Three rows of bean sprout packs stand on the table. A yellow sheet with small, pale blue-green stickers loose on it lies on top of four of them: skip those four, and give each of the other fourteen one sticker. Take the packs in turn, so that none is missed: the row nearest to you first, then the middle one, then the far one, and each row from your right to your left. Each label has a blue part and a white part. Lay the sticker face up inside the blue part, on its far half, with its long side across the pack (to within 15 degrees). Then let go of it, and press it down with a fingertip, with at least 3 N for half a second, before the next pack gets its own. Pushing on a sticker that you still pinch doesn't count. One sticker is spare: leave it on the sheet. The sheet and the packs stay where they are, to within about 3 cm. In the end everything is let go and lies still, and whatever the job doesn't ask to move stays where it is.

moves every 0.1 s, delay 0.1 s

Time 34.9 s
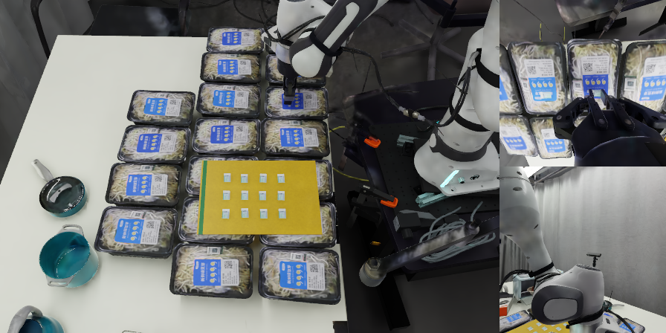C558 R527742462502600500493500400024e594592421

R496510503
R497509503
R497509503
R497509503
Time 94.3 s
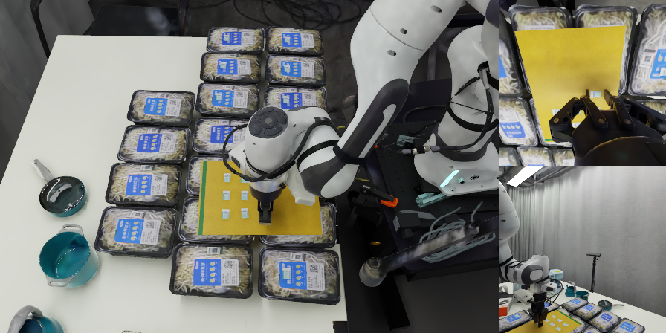C558 R508742370502600499496499400040e587596396

R501508501
R501510501
R502510501
R502510501
R502510501
R502510501
R502510501
R502510501
R502510501
R502510501
R502504501
R502498501
R502497501501499501460
R502497501501499501460
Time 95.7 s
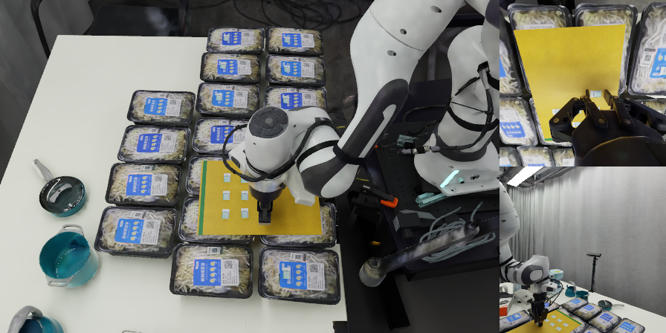C558 R507742370502600499495499400039e587596396

R503496501501500501462
R503496501501500501473
R503491501501500501475
R503486501501500501475
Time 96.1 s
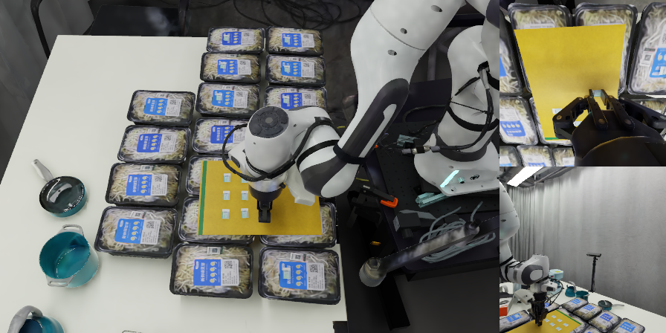C558 R507742370501600499496499400024e587596396

R501478505501500501475
R500471509
R493470523
R487472538
R476478559
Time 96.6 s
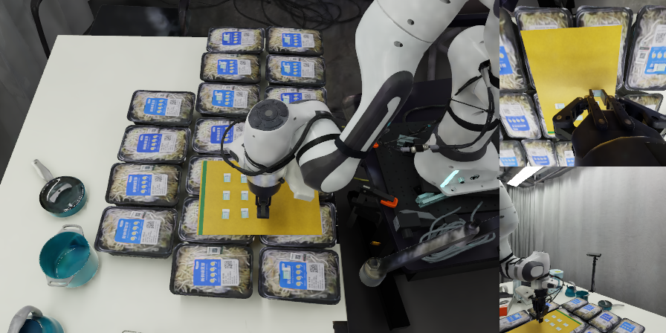C558 R506737372500600499495499400024e589594398

R468485574
R461490586
R457495590
R455502587
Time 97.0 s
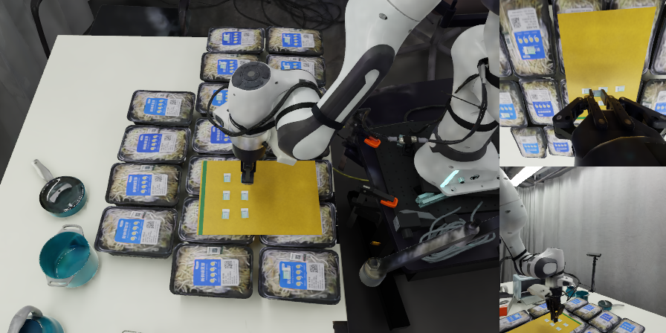C558 R496733394499600500494500400024e588594403

R454507581
R457512570
R460515561
R466516547
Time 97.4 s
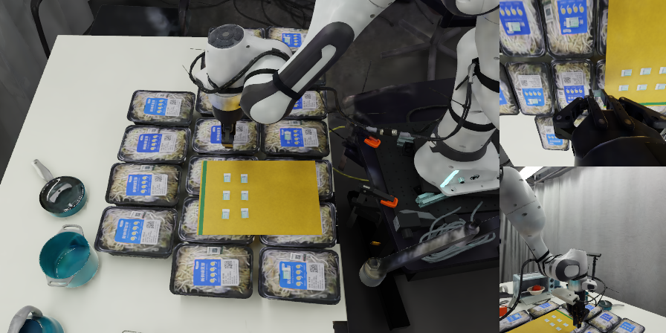C558 R485734420499600501494501400024e580599409

R472516537
R479514524
R485511515
R491508507
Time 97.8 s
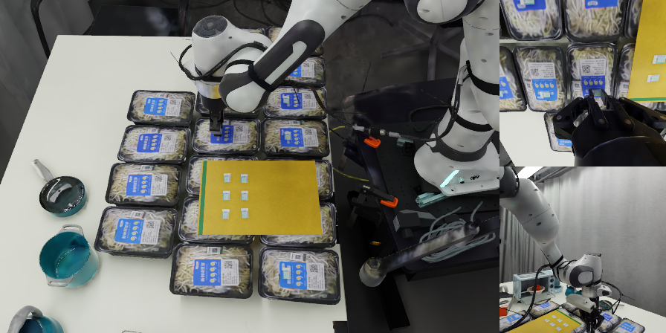C558 R478739432500600501495501400024e572605412

R494505502
R496503500
R497502500
R497502500
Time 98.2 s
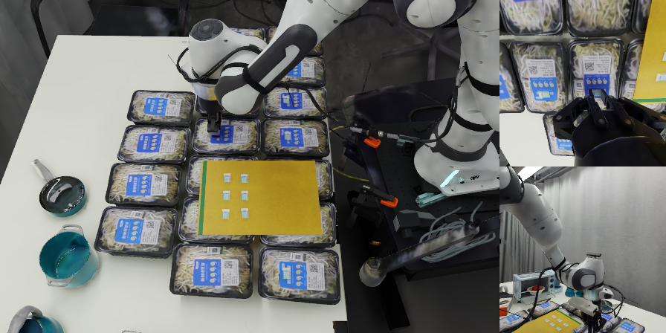C558 R477742433501600501495501400024e570607413

R497504500
R497506500
R497508500
R497508500
R497508500
R497508500
R497508500
R497508500
R497508500
R497508500
R497508500
R497505500499500500516
R497502500499500500516
R497496500499500500516
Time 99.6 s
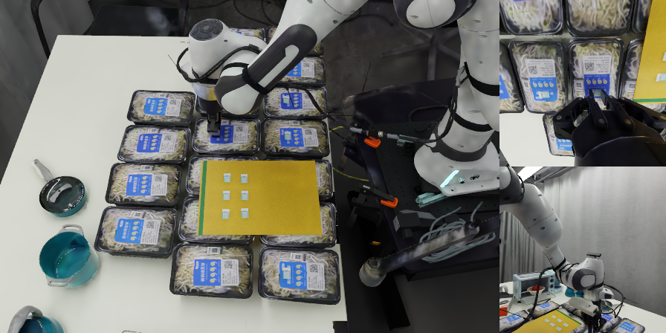C558 R477742433501600501495501400027e570607413

R497488500499500500510
R497483502
R499480504
R503483510
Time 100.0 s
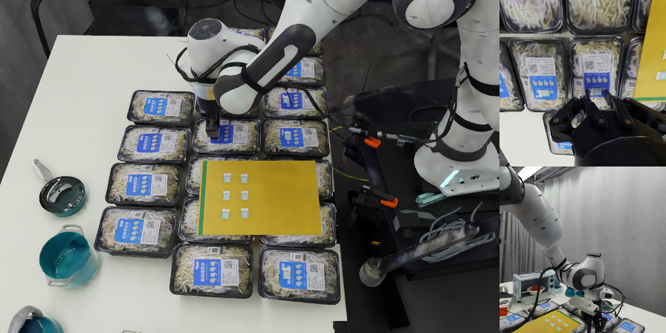C558 R475742433500600501495501400040e570607413

R507486515
R509493517
R510498517
R509501512
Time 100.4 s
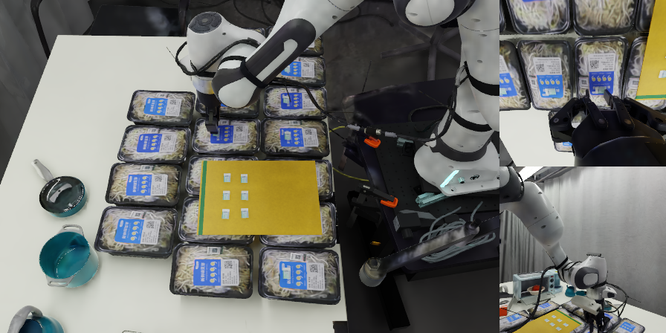C558 R476740436500600501494501400040e570607414

R507503506
R505504502
R504505500
R503505500
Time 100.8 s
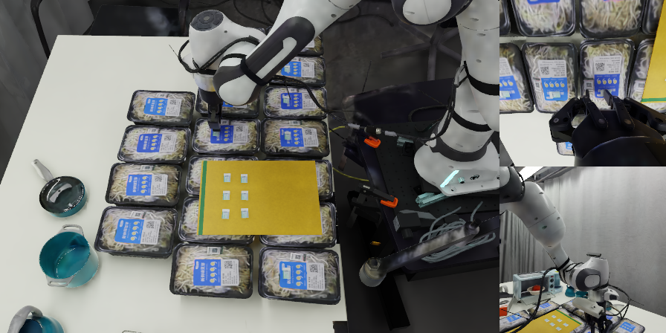C558 R477742439501600501494501400040e570607415

R501505500
R501508500
R501512500
R501512500
R501512500
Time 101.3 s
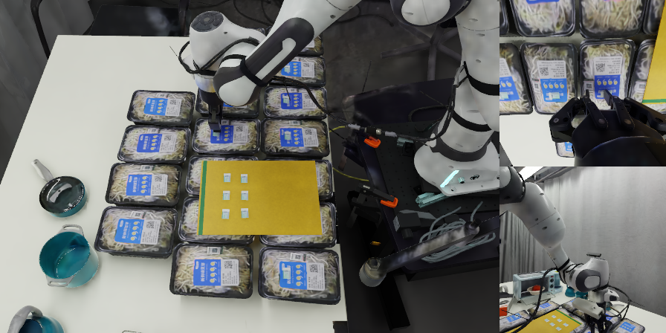C558 R477742439502600501494501400040e570607415

R501512500
R501512500
R501512500
R501512500
R501512500
R501512500
R501498500
R501484500
R503476497
R505469493
R512468481
R518471469
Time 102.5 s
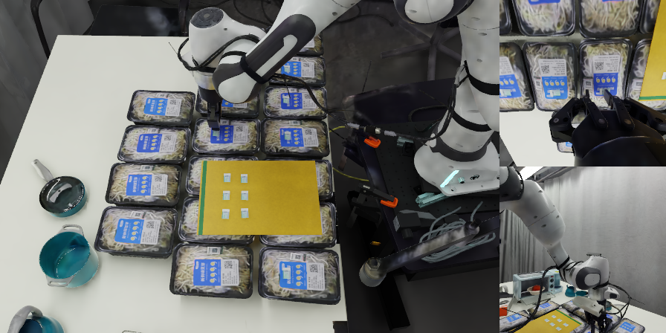C558 R476739438500600500495500400040e571606414

R529479451
R537486437500499500500
R543492429
R544496427
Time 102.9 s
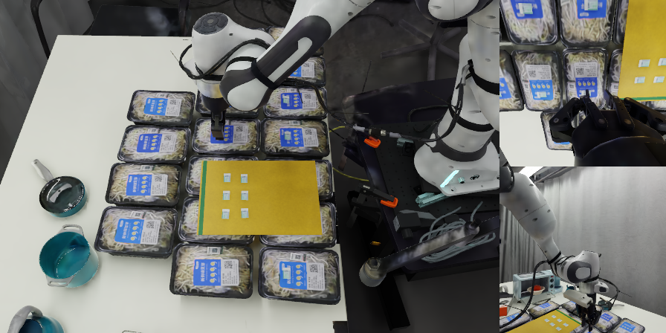C558 R481735424501600499496499400040e576602410

R541500435502499501500
R538503444
R530505459
R524506470
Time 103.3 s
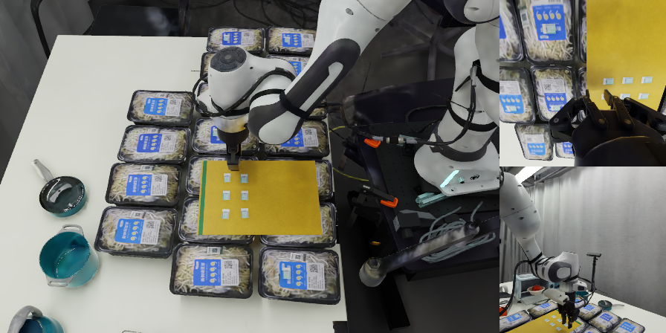C558 R491738402502600499498499400040e581598404

R517505483
R513504490
R508503497
R505502499
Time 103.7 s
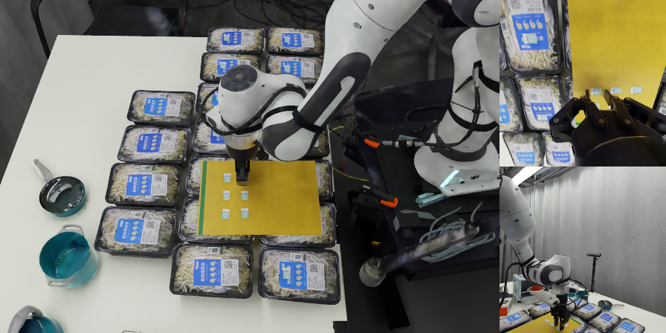C558 R495741395502600500497500400040e582598402

R504502501
R503503500
R502504500
R502505500
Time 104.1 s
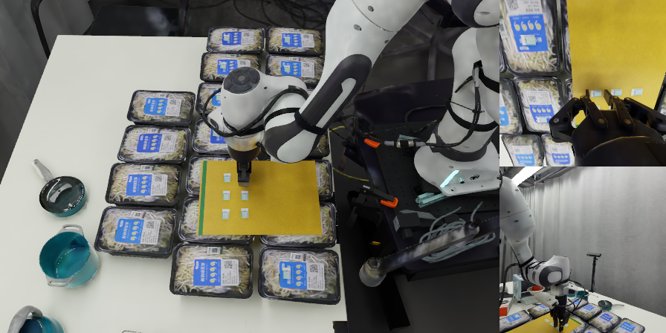C558 R496742395502600500497500400040e582598402

R502506500
R502508500
R502508500
R502508500
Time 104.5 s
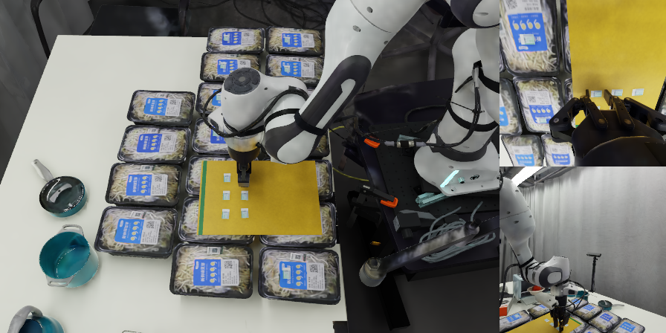C558 R496742395502600500497500400040e581598402

R502508500
R502508500
R502508500
R503508500
R503508500
R503508500
R503503500
R503498500
R503497500501500501460
R503497500501500501460
R503497500501500501462
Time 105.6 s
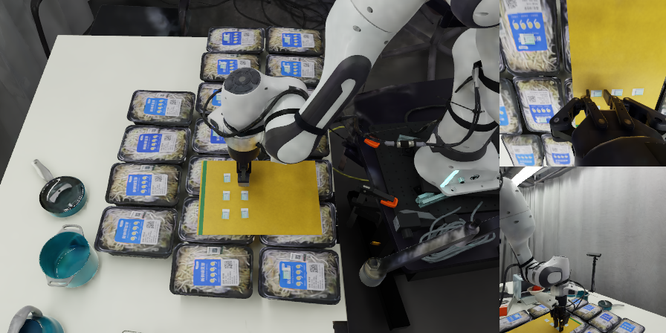C558 R495742395501600500497500400032e581598402

R504497500501500501473
R504492500501500501475
R504486500501500501475
R502478496500500501475
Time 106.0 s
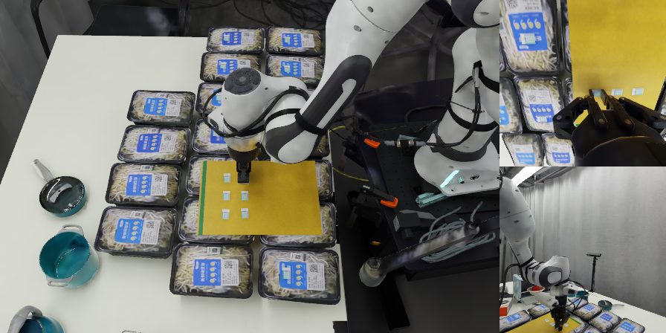C558 R495742395501600500498500400024e582598402

R501471492
R496471479
R492473467
R483479448
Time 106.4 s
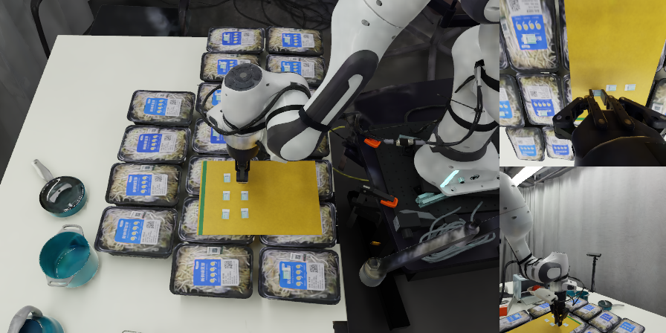C558 R494737392499600500498500400024e584597401

R475485434501501499490
R467491421
R461497415
R458504415501502498490
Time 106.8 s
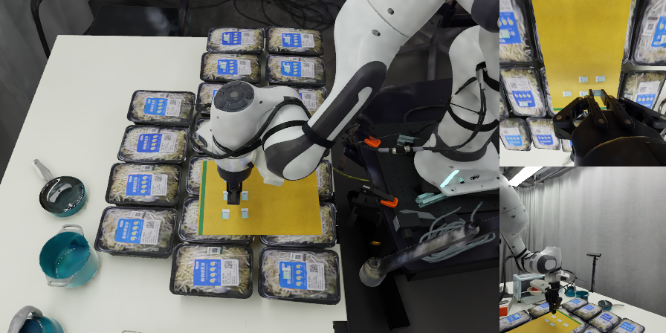C558 R489731372499600499497499400024e583598396

R457510419501502498490
R459514429502502498490
R461516437502502498490
R466517451
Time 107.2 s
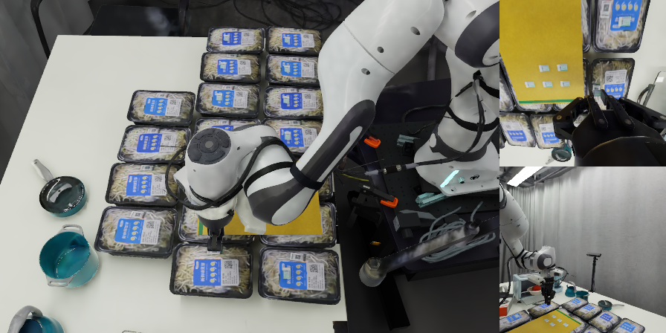C558 R479733347499600499496499400024e575606387

R471516461
R478515474
R483513483
R488509491
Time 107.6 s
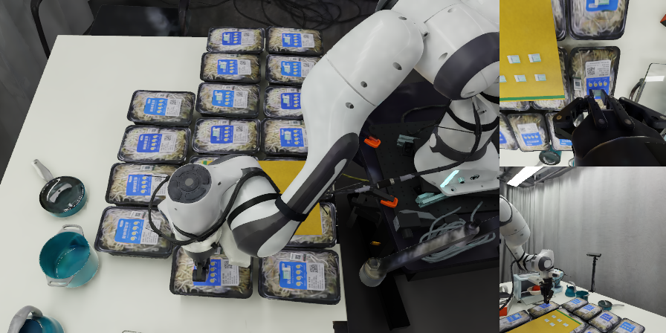C558 R473738335500600499495499400024e569615381

R491507496
R494504498
R496503499
R496503499
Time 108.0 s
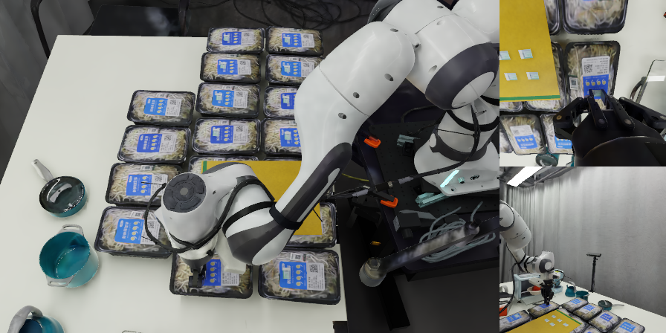C558 R471741334500600499495499400024e567619380

R497504499
R497507499
R497509499
R496509499
R497509499
R497509499
R497509499
R497509499
R497509499
R497509499
R497509500
R497506500501500499516
R497504500501500499516
R497497499501500499516
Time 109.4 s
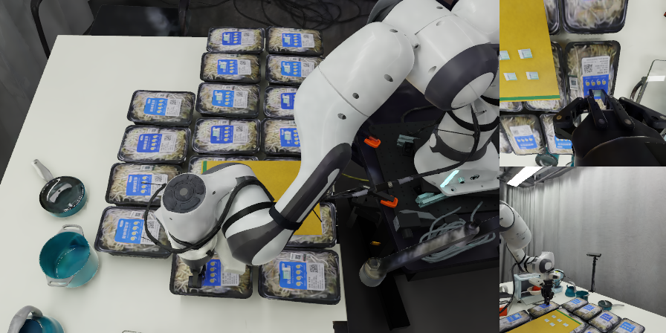C558 R471741334500600500495500400027e567619380

R496490499501500499510
R497485502
R499482505
R504485515
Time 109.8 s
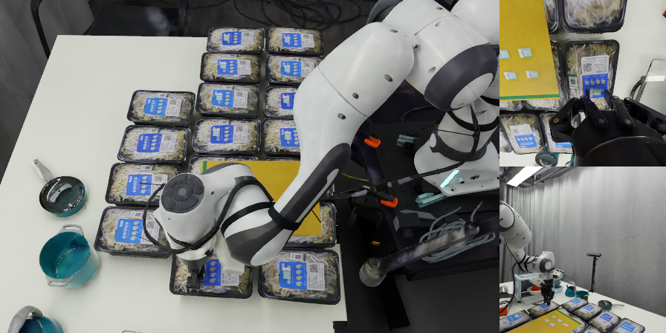C558 R471740334500600499495499400040e567619380

R507488524
R510495529
R513500531
R511502524
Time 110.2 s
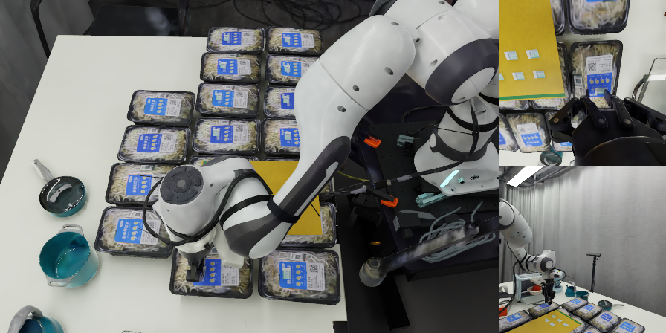C558 R471739338501600500493500400040e567617381

R508503515
R506501509
R505501507
R505503506
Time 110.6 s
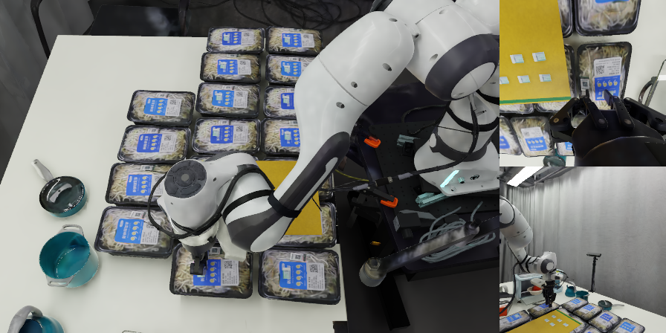C558 R473741341501600500493500400040e567616382

R505506506
R505509506
R505513506
R505513506
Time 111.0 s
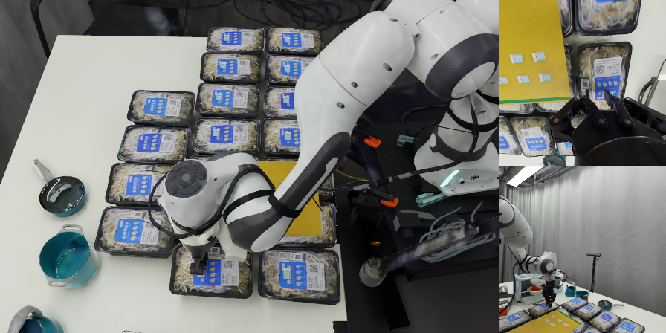C558 R472741341501600500493500400040e568616382

R505513506
R505513506
R505513506
R505513506
R505513506
R505513506
R505513506
R505499506
R505486506
R507478510
R509471513
R516471525
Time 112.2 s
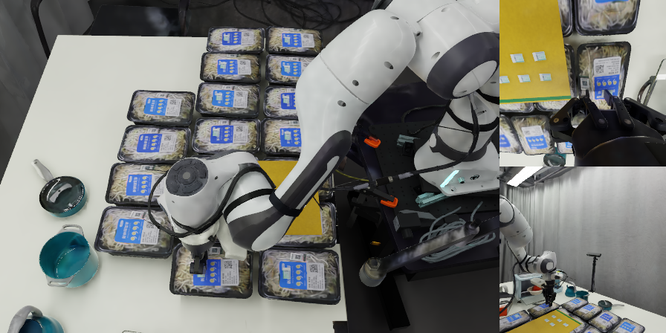C558 R472739341500600500493500400040e568615383

R523474536
R533482554501499499500
R541489567
R546496575
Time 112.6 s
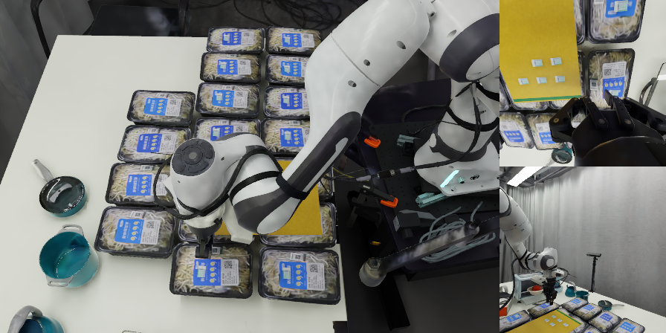C558 R476734350501600500492501400040e573609387

R550500577500500500500
R548503570
R545505561
R537505547
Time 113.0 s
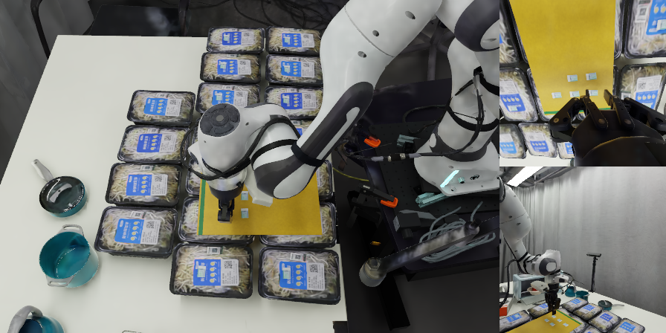C558 R488737371502600502491502400040e579601394

R530506537
R520505524
R513505516
R508503509
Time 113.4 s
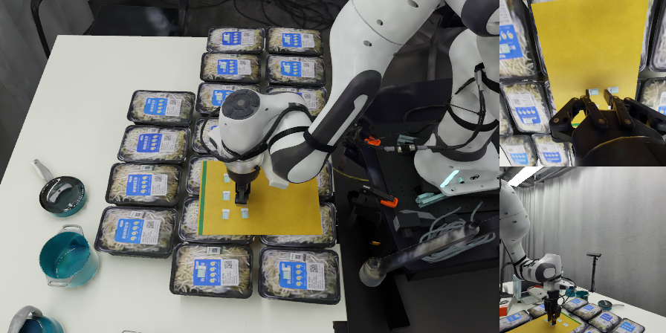C558 R496741382502600502491502400040e582599397

R504502506
R502501504
R501502504
R501504504
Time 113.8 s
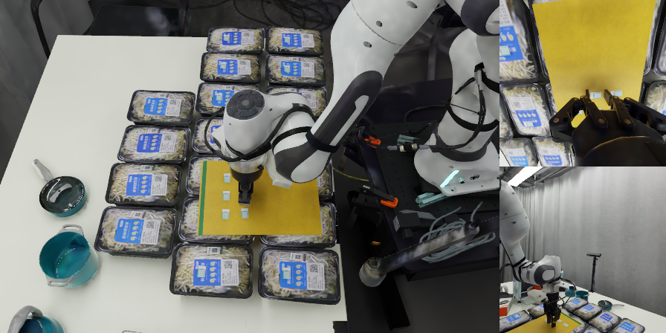C558 R497742383501600502491502400040e582599398

R501505504
R501508504
R502510504
R502510504
R502510504
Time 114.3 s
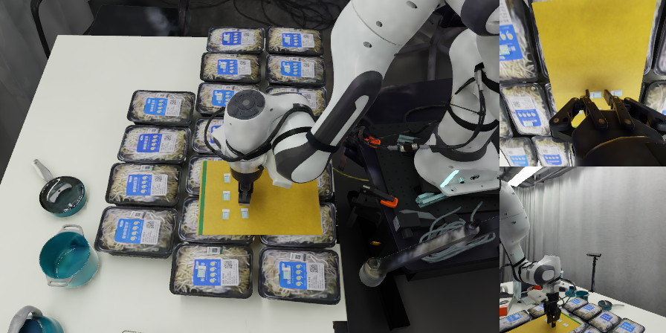C558 R497742383501600502491502400040e582599398

R502510504
R502510504
R502510504
R502510504
R502510504
R502510504
R502504504
R502497504
R502497504498500500460
R502496504498500500460
R502496504498500500462
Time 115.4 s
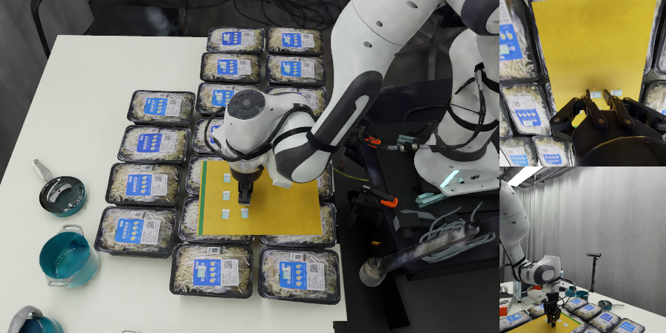C558 R497742383500600502491502400032e582598398

R503496504499500500472
R503491504499500500475
R503485504499500500475
R500478507499500500475
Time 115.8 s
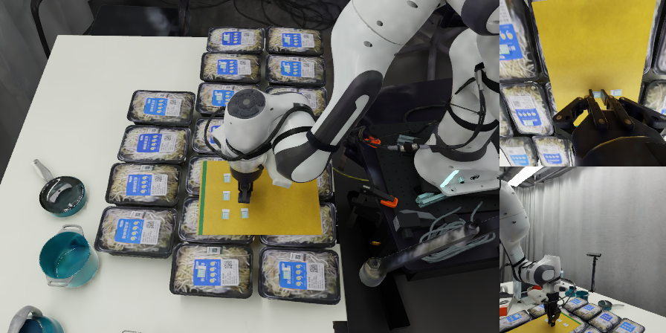C558 R496742383500600502491502400025e582598398

R498471510
R488470522
R479472531499499500490
R462479547499498501490
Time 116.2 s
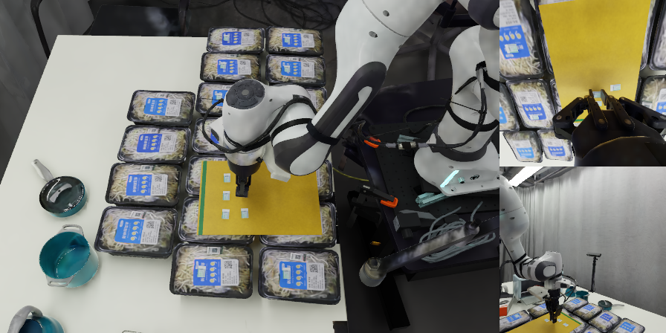C558 R494737385499600501490501400025e584597399

R450486558499498501490
R439492567499498502490
R432498571
R427502571499497501490
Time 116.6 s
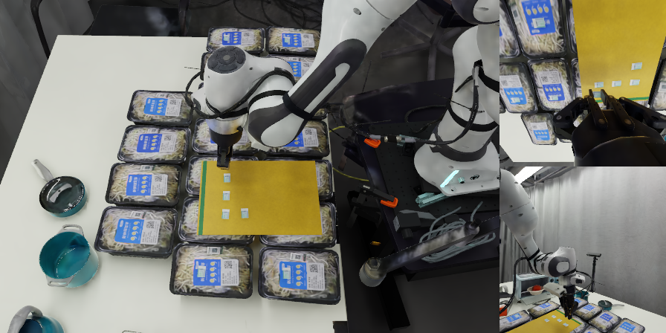C558 R481731403495600502491501400024e581598404

R424504570499497501490
R422505569499497502490
R420505569498497502490
R422507567498497502490
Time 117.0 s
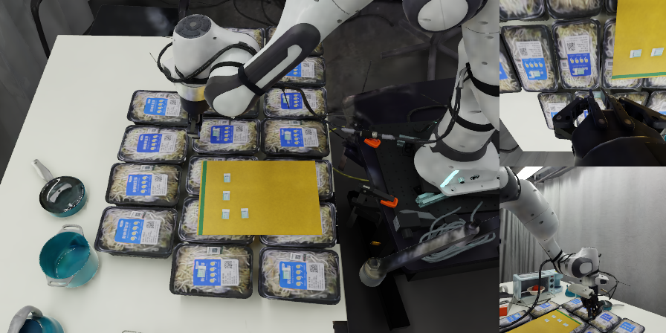C558 R462731426492600503491502400024e570608410

R423509565498497502490
R429513557498497502490
R434516549498496502490
R444518537497496502490
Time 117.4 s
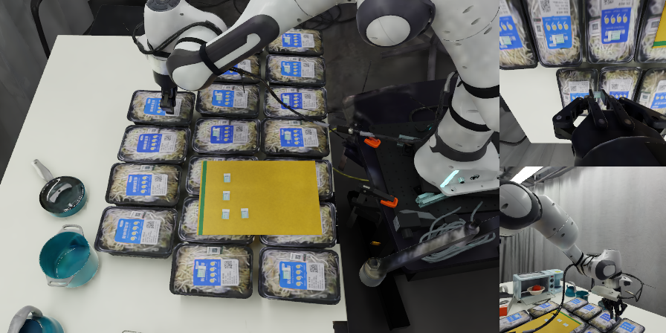C558 R444732447490599504492503400024e558622418

R452518527497497502490
R464516517497497502490
R472513509497497501490
R481509502497497501490
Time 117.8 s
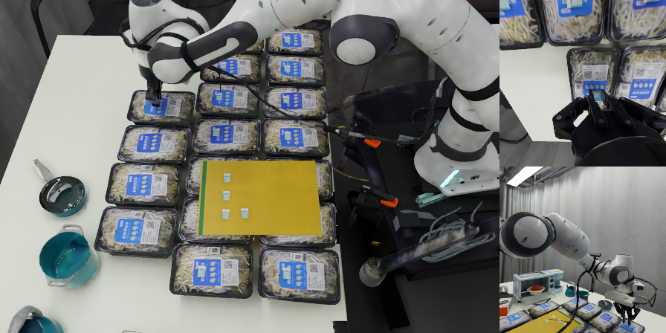C558 R434738457489599504492503400024e551637423

R486505498497497501490
R490503497497497501490
R493502497496497501490
R494502497496497500490
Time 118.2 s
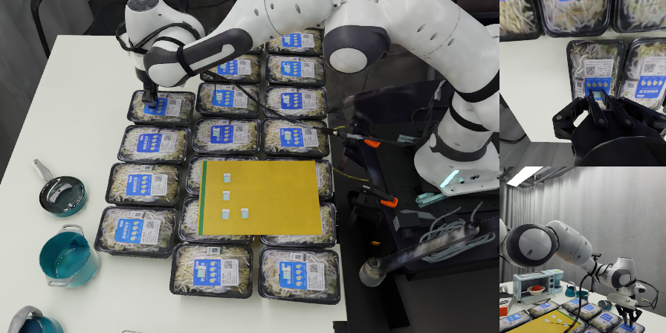C558 R431741457489599504493504400024e550643424

R495503497496498500490
R495504497497498500490
R495506497497498501490
R495506497497498501490
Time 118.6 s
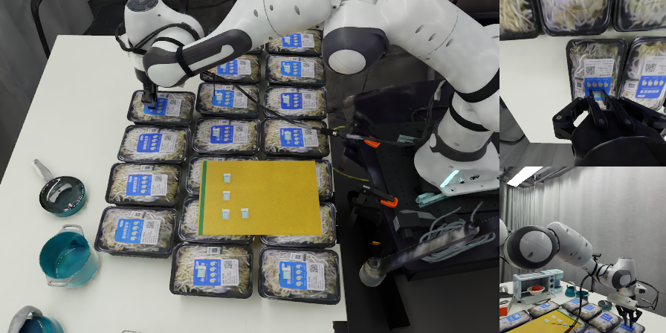C558 R430742457489599504493503400024e549644424

R496506497497498501490
R496506497497498501490
R496506497497498501490
R496506497497498501490
R496506497497498501490
R496506497497498501490
R496506497498498500490
